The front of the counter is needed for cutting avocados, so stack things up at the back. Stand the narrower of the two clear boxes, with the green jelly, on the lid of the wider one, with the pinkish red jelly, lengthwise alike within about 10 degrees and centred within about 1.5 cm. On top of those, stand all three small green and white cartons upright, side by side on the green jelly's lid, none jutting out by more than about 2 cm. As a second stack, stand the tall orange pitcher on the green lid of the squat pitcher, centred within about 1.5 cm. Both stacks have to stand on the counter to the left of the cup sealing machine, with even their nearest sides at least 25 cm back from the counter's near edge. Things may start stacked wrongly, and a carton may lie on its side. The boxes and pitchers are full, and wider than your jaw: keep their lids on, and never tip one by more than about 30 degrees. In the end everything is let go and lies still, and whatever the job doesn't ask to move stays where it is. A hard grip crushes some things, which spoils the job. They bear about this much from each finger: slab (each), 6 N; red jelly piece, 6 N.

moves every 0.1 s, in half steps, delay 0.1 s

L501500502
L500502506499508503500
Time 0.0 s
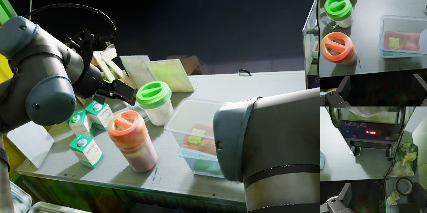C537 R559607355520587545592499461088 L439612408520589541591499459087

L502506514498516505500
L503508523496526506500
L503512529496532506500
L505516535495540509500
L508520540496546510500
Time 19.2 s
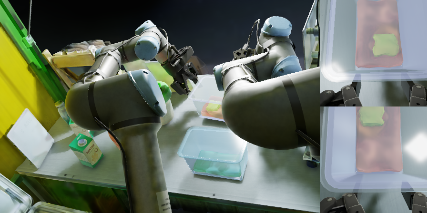C537 R520693477466592520551500586061 L475693503538590477449500414060

R494504502 L507510497
R494502502 L506506498
R494500502 L506504498
R494498502 L507504497
R494498502 L507504497
R494498502 L506504498
R494498502 L506502498
R494498502 L506502498
R494498502 L507502497
R497504503 L507510497
R497510503 L507518497
R497514503 L507520497
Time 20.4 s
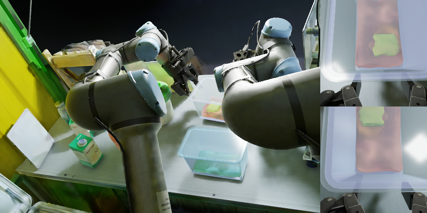C537 R520695477466592520551500586061 L475695503538590477449500414060

R496512502 L507518497
R498508501 L506512498
R498504501 L504510498
R500504500 L503508501
R502504499 L501508502
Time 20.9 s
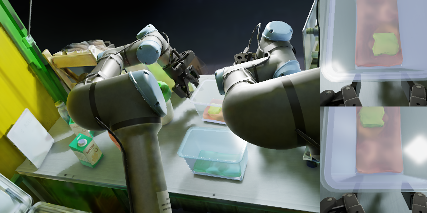C537 R520697477465592520551500586061 L475697503538590477449500414060

R509504494 L493506505
R515504489 L486506508
R519496488498500496500 L483500511501500502500
R516486491498500494500 L483492511504500505500
R516478491494500491500 L484482509506500509500
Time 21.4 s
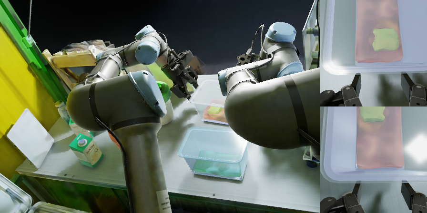C537 R523697475467593519551501586061 L472696505536591478449500414060

R512472493494500490500 L484476509506500510500
R509452496491500484500 L490458506503500507500
R506436498490500480500 L496440506
R504424498488500477500 L497426503
R504424498488500477500 L497426503
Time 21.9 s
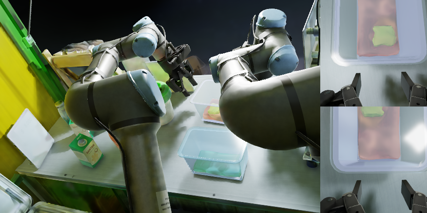C537 R525687474479597512551501586061 L471687506533592480449499414060

R502428499492500486500 L497430503
R501432502498500494500 L499434503
R496430484 L495434487
R492422469 L492430471
R485416448 L488428455
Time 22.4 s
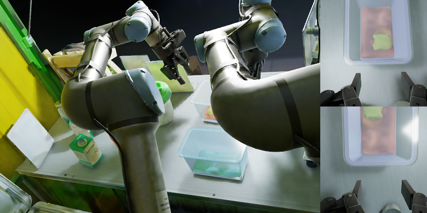C537 R525671471485598509551500586061 L470672504533592480449500414060

R483416442 L488428449
R490446461 L490454465
R496476484 L496478484
hold
hold
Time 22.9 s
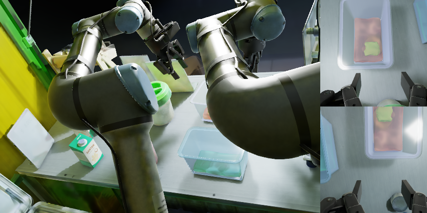C537 R523660464485598509551500586061 L468662498533592480449500414060

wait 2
L498502496
L493504488
L487508473500498500500
L478508457503496501500
L476512441503494501500
L472518425501494502500
L471522413500492500500
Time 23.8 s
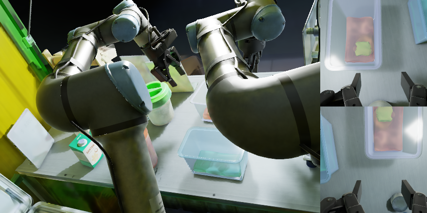C537 R523660464485598509551500586061 L463666485533593482452500412060

L468528401501492502500
L471532391501492502500
L474538383501494502500
L478540382500494500500
L481540385501494502500
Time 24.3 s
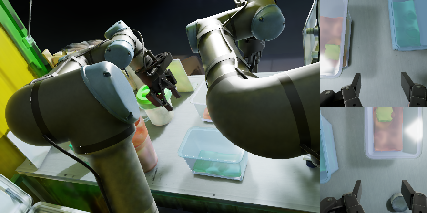C537 R523660464485598509551500586061 L457674460533593484456500410060

L485538396501494502500
L489534409501494502500
L493526429
L496516454
L498508479
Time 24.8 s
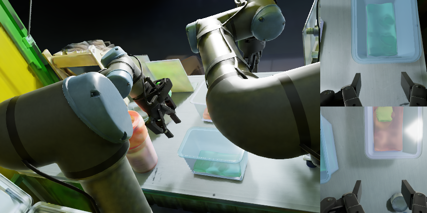C537 R523660464485598509551500586061 L455680444533593485459499409060

L498502496
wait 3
R498502494
R492508480501498502500
R483518457502496504500
R475524434503494507500
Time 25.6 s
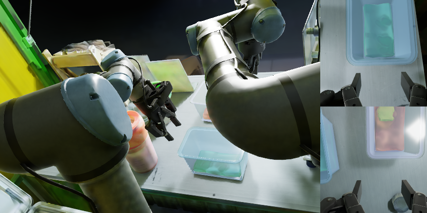C537 R521663459483598509550500587061 L455681443533593485459499409060

R469532413504494509500
R468538394506492510500
R465544378507492512500
R466548369507490512500
R467548367505490511500
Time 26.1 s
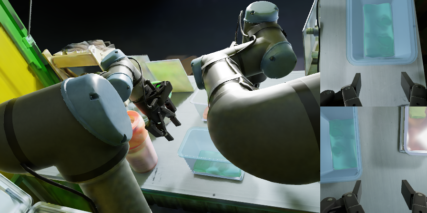C537 R514672437475596512545501589061 L455681443533593485459499409060

R472546373506492509500
R479540385506494509500
R484532407505494507500
R488518440502496506500
R496506474
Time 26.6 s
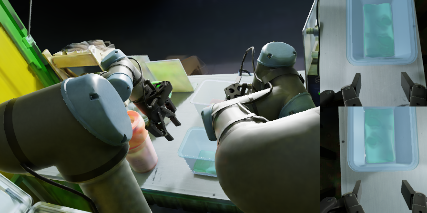C537 R509681413469594514540500591061 L455681443533593485459499409060

R500500494
hold
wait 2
R499510503 L498512496
R499522507 L496522495
R499532509 L494534491500498500500
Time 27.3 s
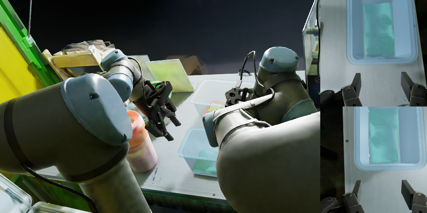C537 R509682413468594514541500591061 L454682443533593485459500409060

R500526506 L497526493
R500526506 L500528494
R501528508 L503526497
R503522507 L501522497
R503520507 L503520497
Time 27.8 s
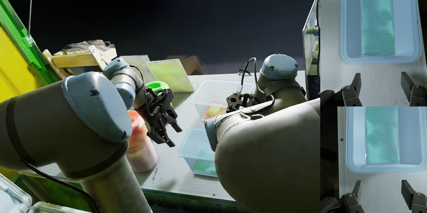C537 R509688415468594514541500591061 L454688442533593486460500408060

R503520507 L503522497
R503520507 L503522497
R503518507 L503520497
R501516508 L503518497
R501518508 L505522496
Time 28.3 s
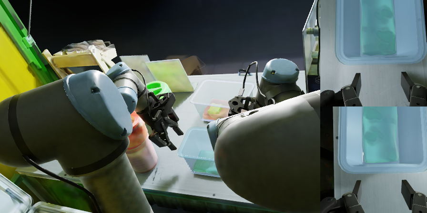C537 R510692417468594514541500591061 L454692442533593486460500408060

R500512506 L506514498
R498512505501498502500 L507514495498500496500
R495510504502498504500 L509512494
R493512505 L509514494498500494500
R495510504502500504500 L509512494498500494500
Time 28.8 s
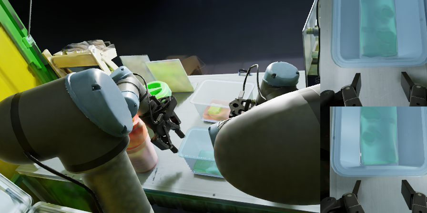C537 R509695418467593515540500592061 L455695442535593485460500408060

R496510502 L507508495
R494508500502500504500 L507506495
R494508500 L507506495497500497500
R492508501502500504500 L509508494
R494506502 L509508494
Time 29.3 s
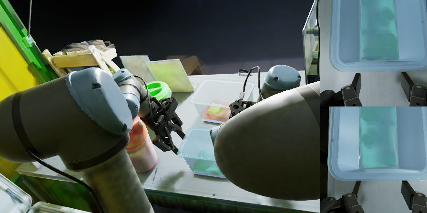C537 R508696419465592516540500592061 L457696441537591484460500408060

R494506500502500504500 L507506497499500498500
R496506502 L507506495
R496506500 L507506495498500496500
R498504501 L505504496
R496502500 L505502496
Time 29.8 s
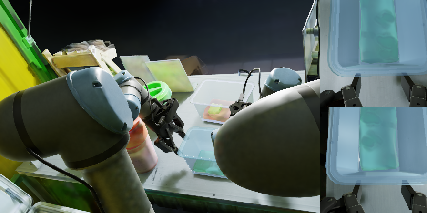C537 R507697419463592516540499592061 L458697441538591483460500408060

R494502502 L504502494
R494502502 L507502495
R494502502 L507502495
R494500502 L507500497
R494500502 L507500495
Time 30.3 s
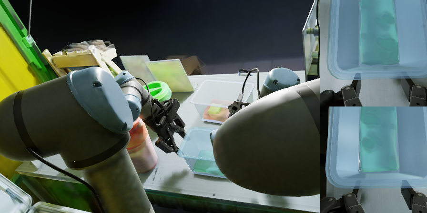C537 R506697420463592516540500592061 L458697440539591483460500408060

R494500502 L509500494
R494502502 L507500495
R494502502 L507500495
R496502502 L505500496
L505500496
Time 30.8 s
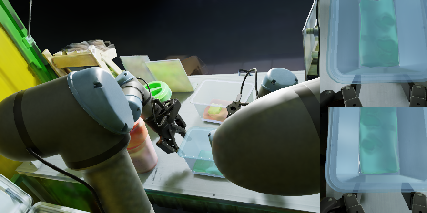C537 R505697420464592516540500592061 L459697440538591483460500408060

L503500497
L503500497
L505500496
L505500496
L505500496
L503500497
R496496502 L503496497
R496492502 L503492497
R496474506 L503472501
R494456511 L501456508
R489440526 L496442523
R484436535 L491440532
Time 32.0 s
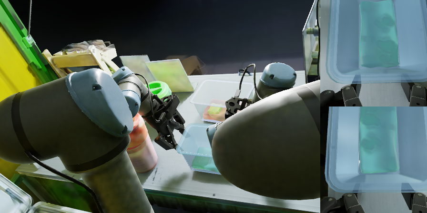C537 R504690422464592516540500592061 L459690442538591483460500408060

R483434544 L491438541
R483434544 L491438541
R483436544 L491438541
R481436542 L490440539
R482436542 L490440539
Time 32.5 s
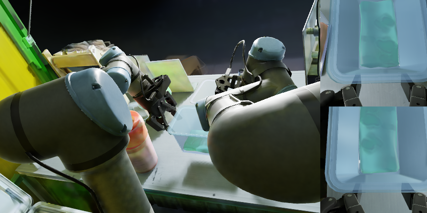C537 R502677431464592516540500592061 L456677451538591483460500408060

R483438544 L490440539
R483440544 L492442540
R486444545 L493446542
R491460541 L500464537
R495476536 L504478531
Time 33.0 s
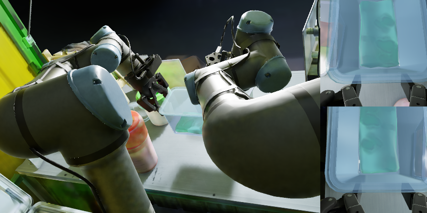C537 R499665441464592516540500592061 L453664461538591483460500408060

R499486530 L509488527
R501488523 L508490520
R502492525 L511494521
R504498526 L514498523
R507498534 L517500530
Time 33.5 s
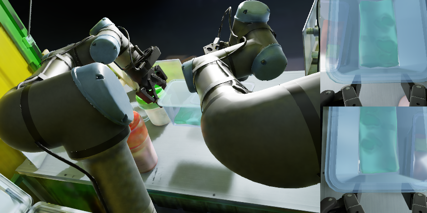C537 R500663447464592516540500592061 L454663467538591483460500408060

R507498532 L517500530
R507498532 L517500530
R507498532 L516500528
R507498532 L516500528
R503498523 L513500521
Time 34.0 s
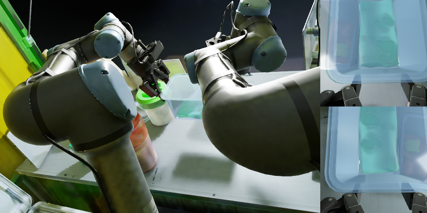C537 R503663454464592516540500592061 L457663474538591483460500408060

R505498522 L515500520
R505498524 L515500522
R507498532 L517498530
R507500532 L516500528
R507500532 L516500528
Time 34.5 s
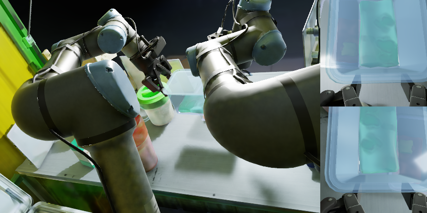C537 R505663460464592516540500592061 L459663480538591483460500408060

R507498532 L517500530
R507498532 L517500530
R503498523 L514500518
R506500521 L516500517
R509498522 L521500520
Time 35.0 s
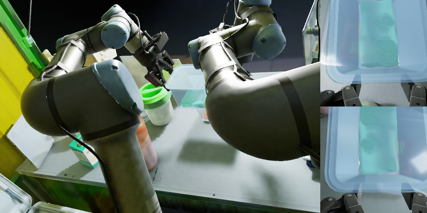C537 R506663466464592516540500592061 L460663485538591483460500408060

R514498529 L526500526
R510498524 L521500520
R513498521 L523498519
R515498522 L526498517
R521498524 L532500519
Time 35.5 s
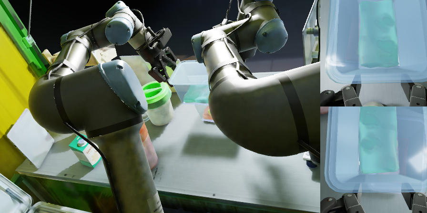C537 R510663471464592516540500592061 L464663491538591483460500408060

R515500520 L526500517
R513498516501502502500 L526500517
R512498513501504502500 L526500515499504498500
R512498513 L526500517
R509498511501504502500 L526500515499506498500
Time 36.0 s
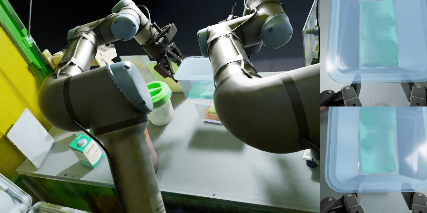C537 R515663475464592517542500591061 L469663496538591483459500409060

R506498510 L520500511
R503498507501506502500 L519500510500506500500
R502498506 L516500508500506500500
R502498506500506500500 L519500510500508500500
R502498506500506500500 L518500508497506499500
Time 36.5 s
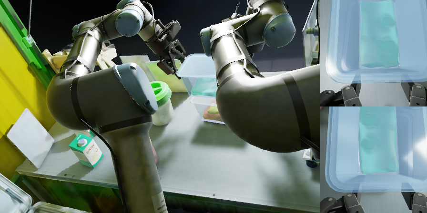C537 R517663476464592518545500589061 L472663499537591481455500411060

R502498506 L516500508499506498500
R500498504501504502500 L516500507
R502500504 L517500506500506500500
R500498504500504500500 L515500505
L514500503
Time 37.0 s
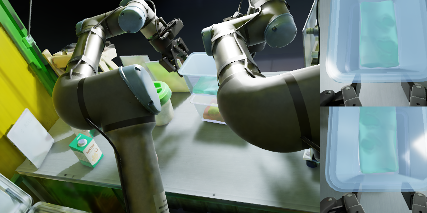C537 R518663477464591519548500588061 L474663501536591480452500412060

R497500503 L512502502
R496500502501502502500 L512504502499502498500
R497502503 L512506502
R496504502 L511506500
R497500503 L511504500499502498500
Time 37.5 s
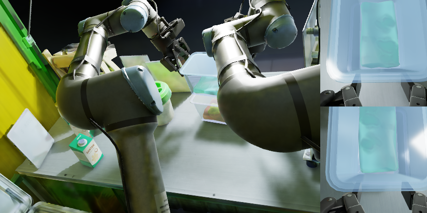C537 R518664477465592519550501587061 L474664502537591479451500413060

R497502503 L511504500
R496502502500502500500 L511504500500504500500
R496502502 L511504500
R496502502 L511504500
R497500503 L510504498
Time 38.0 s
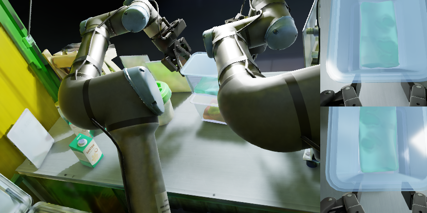C537 R519665477465592520551501586061 L475665502536591479450500413060

R497502503 L510504498
R497502503503502501500 L511504500499502498500
R497502503 L511504500
R496502502 L511504500
R496496502 L510502498
